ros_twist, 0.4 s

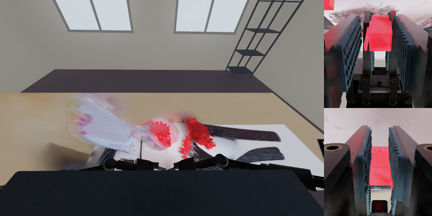R 292 -71 69, -1 73 -68, -100 -1 0, 13. L 290 -29 84, -1 -86 -52, 100 0 -1, 23. Base. Camera 105 -2 893, 70 -2 -72, -1 -100 2

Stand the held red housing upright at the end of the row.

right_twist: {linear: {x: -0.002, y: 0.000, z: 0.000}, angular: {x: 0.00, y: 0.00, z: 0.00}}
right_gripper: {position: 0.011}
left_twist: {linear: {x: 0.001, y: 0.000, z: -0.001}, angular: {x: 0.00, y: 0.00, z: 0.00}}
left_gripper: {position: 0.013}
cmd_vel: {linear: {x: 0.000, y: 0.000}, angular: {z: 0.000}}
